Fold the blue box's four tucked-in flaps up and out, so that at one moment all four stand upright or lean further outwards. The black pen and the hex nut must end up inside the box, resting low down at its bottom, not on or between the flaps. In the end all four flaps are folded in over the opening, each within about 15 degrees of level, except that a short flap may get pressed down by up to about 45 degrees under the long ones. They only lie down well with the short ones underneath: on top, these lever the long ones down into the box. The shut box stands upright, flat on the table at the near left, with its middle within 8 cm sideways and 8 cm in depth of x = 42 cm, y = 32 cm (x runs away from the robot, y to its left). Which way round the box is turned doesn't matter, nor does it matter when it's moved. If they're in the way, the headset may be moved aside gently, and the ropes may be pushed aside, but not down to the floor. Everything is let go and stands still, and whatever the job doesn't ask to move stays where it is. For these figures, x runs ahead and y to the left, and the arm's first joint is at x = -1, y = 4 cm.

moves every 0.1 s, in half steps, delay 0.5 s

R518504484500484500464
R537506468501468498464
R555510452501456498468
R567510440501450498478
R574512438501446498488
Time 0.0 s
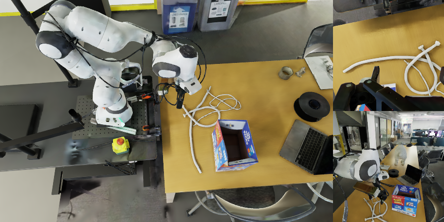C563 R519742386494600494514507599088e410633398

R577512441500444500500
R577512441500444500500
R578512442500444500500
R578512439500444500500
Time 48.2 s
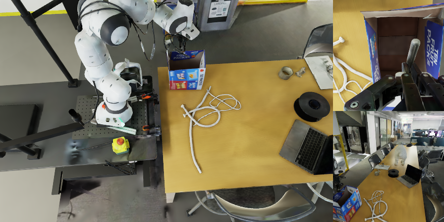C563 R526753479500600501501499600009e447632408

hold
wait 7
R503498502
R503498502
R503498502
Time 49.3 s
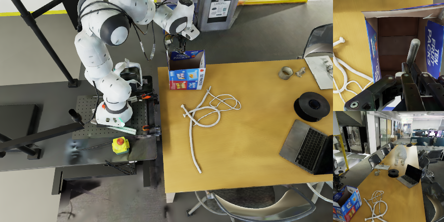C563 R526753478499600501501499600009e447632408

R482520501499498512492
R462544500499498524492
R459544501500498526492
R446552501501498531492
R437554499500496536492
R433544498501496531492
R436534498500498526492
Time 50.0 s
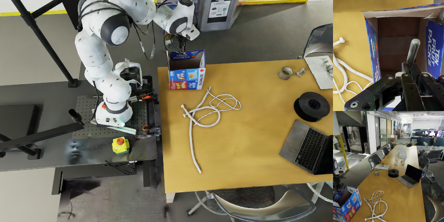C563 R526754478498600500501500600009e447632409

R442520500502498514492
R440514499502498507492
R448506498504498505492
R460500499
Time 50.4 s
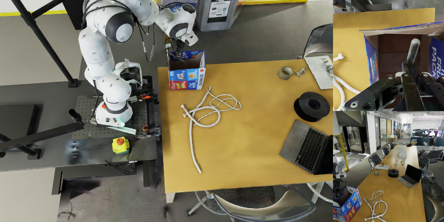C563 R519763478486599500501500600009e450634412

R492466501505502491492
R520434503506502479492
R539408502505502468492
R547392501504502462492
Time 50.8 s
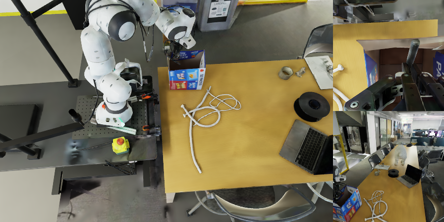C563 R514768478480598498499502600009e452634415

R527418498504502472492
R506448495502502484492
R492478494501502493492
R487496490
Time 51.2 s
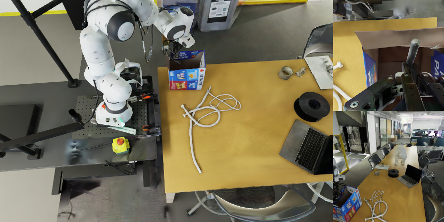C563 R516765479486599499499501600009e450634413

R485500491
R485500491
R488498493
R493494492
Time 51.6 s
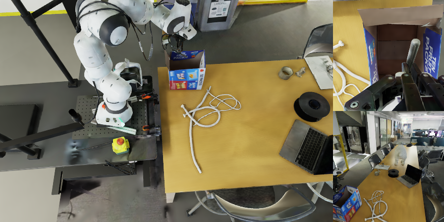C563 R522753480499600501499499600009e445632407

R498494493
R501496496
hold
hold
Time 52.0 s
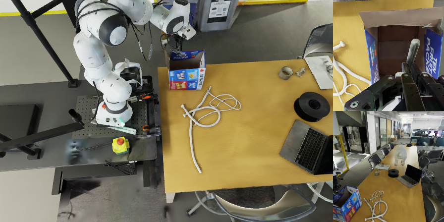C563 R521754479500600500500500600009e445632406

hold
hold
R514490505500484500492
R527476508500468500492
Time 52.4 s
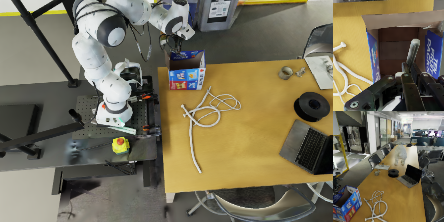C563 R520753478500600500500500600009e444631405

R540474514500454500492
R553474516499448502492
R562492518498444503492
R569510518496444505492
R553516516495460506492
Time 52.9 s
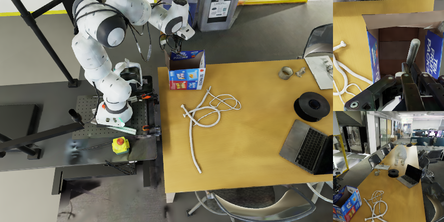C563 R520752479501600500497500600009e444631405

R549522518495464509492
R546522523497464508492
R543520523498466509492
R534516519498474509492
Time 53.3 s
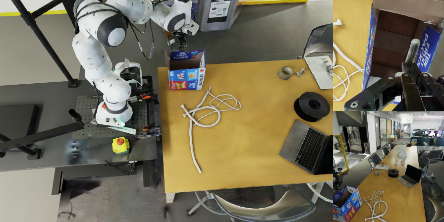C563 R527749480503600502473499596009e445632406

R531514519500478510492
R526512518501480508492
R525510517501480508492
R523510516501482508492
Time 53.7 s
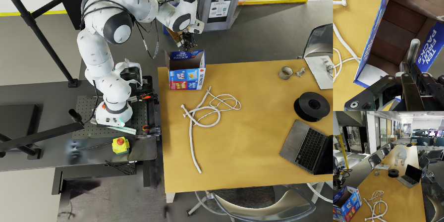C563 R534751482504600500455501589009e449633411

R523510516501482508492
R522510517499482507492
R521510516499484507492
R513508515499448507492
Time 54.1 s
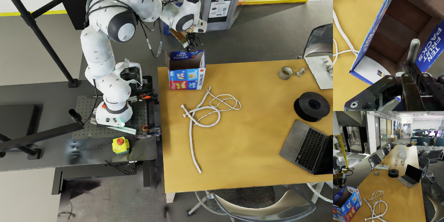C563 R538753483503600500445502584009e452635414

R510508513498410509492
R506506512498384509492
R503504512498372509492
R500504513498366509492
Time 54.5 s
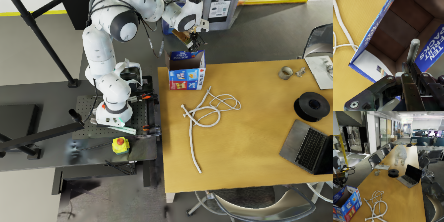C563 R540754483504600500439502579009e454635416

R499502512498364509492
R499502512498362509492
R500502510498362509492
R500502510498362509492
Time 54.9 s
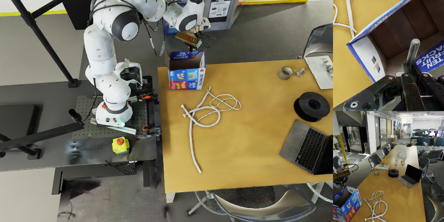C563 R542754484504600500411503546009e455636416

R501502511498362509492
R501502511497360508492
R501502511498360506492
R501504511498402506492
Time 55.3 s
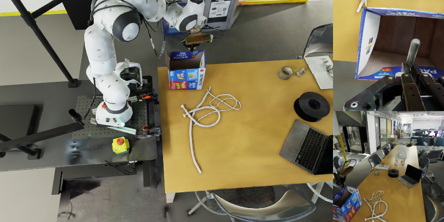C563 R542754484504600500402503478009e456636416

R501504508498442506492
R502504507499472507492
R502504507499484507492
R502504507499492507492
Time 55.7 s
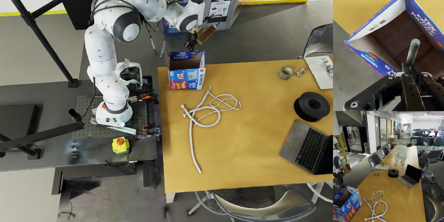C563 R542754484503600500440502420009e456636416

R502504507499494507492
R501502508499496507492
R501502508
R501502508
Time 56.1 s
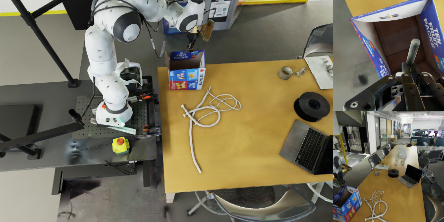C563 R541754484503600501468502405009e456636416

R498500506
hold
hold
hold
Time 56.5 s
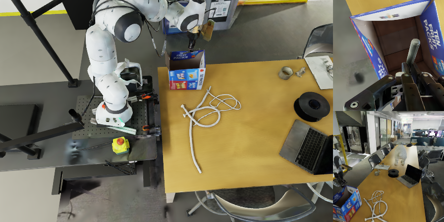C563 R542754484501600500471500404009e457637416

hold
hold
hold
hold
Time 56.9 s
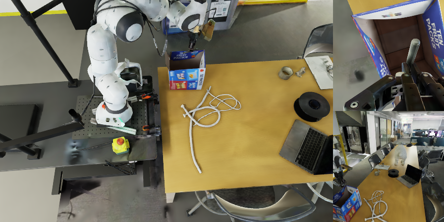C563 R542755485499600500471500404009e458637417

hold
hold
hold
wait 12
R503530500
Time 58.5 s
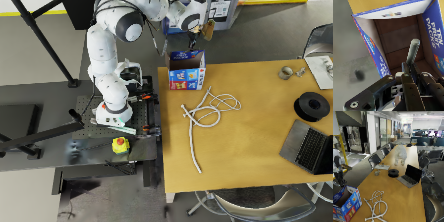C563 R542754485499600501471500404009e458637417

R502560497
R504588498
R510578503
R514586505
R517590508
R517600508
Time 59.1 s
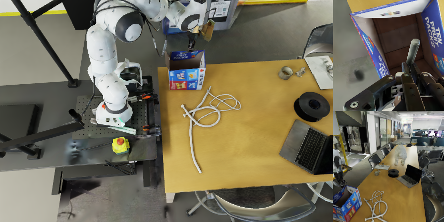C563 R540756484499600500471500404009e459637417

R514580508
R514586508501500496492
R515590509
R515600507
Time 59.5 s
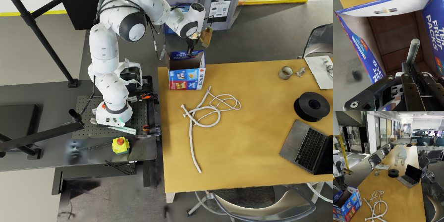C563 R540766483498600499470499404009e461639419

R515580507
R515586507
R518590506501500493492
R517582508501500493492
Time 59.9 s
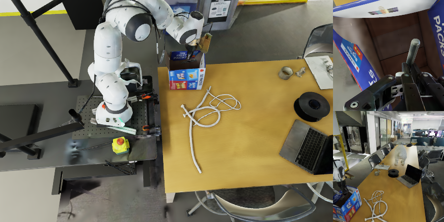C563 R540777482498600500470499405009e466642423

R519584505499500489492
R522582504497498485492
R539564505495498481492
R553548506493498479492
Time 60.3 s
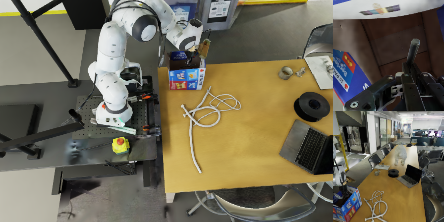C563 R540789482498600500470499405009e471646426

R568530507493500477492
R579520513491500475492
R563516514493498479492
R545516514495498486492
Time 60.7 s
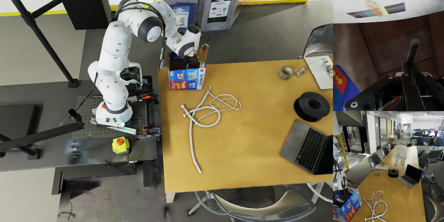C563 R541799482501600500469500405009e476651430

R530506513497498490492
R524494511497498490492
R520484510498498493492
R514474508498498493492
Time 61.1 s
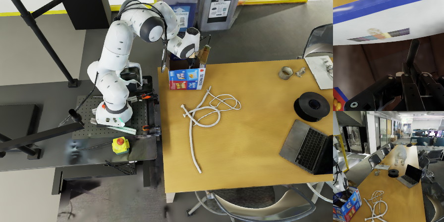C563 R547802481509600497469500405009e477654433

R494472505498498499492
R475472503499498504492
R453474499499498507492
R442472496501498511492
